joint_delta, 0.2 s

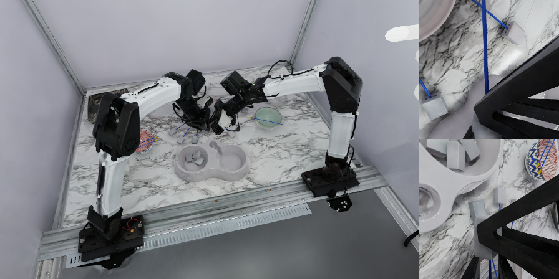R joints 44 110 74 -17 -26 -96, 296 -13 103, 10 69 -71, 48 59 65, 17. L joints -46 124 106 -60 22 -9, 278 17 104, -12 -40 -91, -61 -69 39, 23. Camera -263 151 768, 58 -16 -80, -27 -96 0

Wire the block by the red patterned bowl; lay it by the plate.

R489500499502513499505 L500499497489503499487
